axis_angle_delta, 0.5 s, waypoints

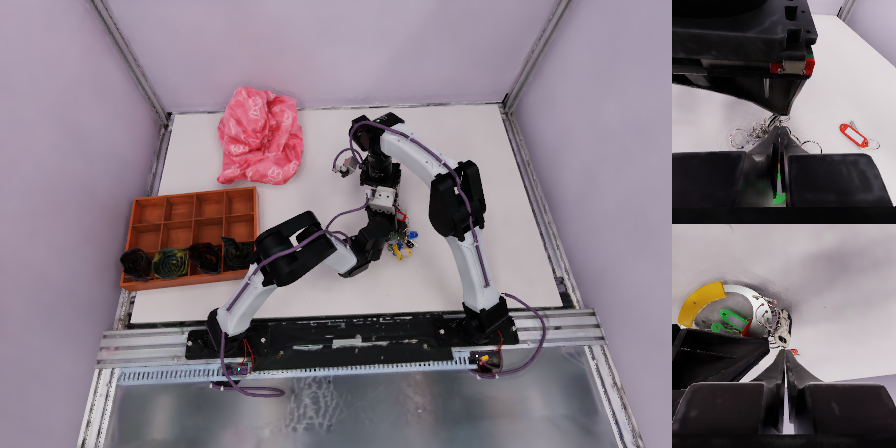R 373 -136 68, -2 -12 -99, 94 -35 2, 3. L 346 -131 59, 91 -40 -8, -38 -90 23, 2. Camera -177 47 947, 47 -2 -89, -5 -100 0

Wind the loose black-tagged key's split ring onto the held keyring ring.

right position: -0.5 -0.6 -1.4; rotation: 0.21 0.95 0.24 2.3; gripper: 0.0
left position: -0.6 0.5 -2.3; rotation: 0.69 0.52 0.51 4.2; gripper: 0.0
